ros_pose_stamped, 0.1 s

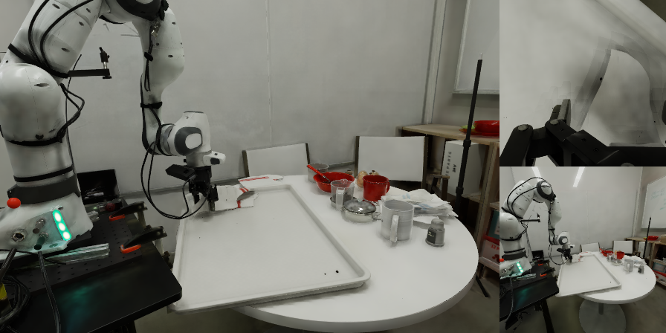R 421 114 28, 0 0 -100, -20 98 0, 88. Camera 63 -800 459, 50 82 -28, 84 -53 -5
pose: {position: {x: 0.4214, y: 0.1143, z: 0.0282}, orientation: {x: 0.100, y: -0.995, z: 0.000, w: 0.001}}
gripper: {position: 0.0878}

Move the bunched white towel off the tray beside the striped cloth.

pose: {position: {x: 0.4215, y: 0.1165, z: 0.0199}, orientation: {x: 0.088, y: -0.996, z: 0.000, w: 0.001}}
gripper: {position: 0.0834}
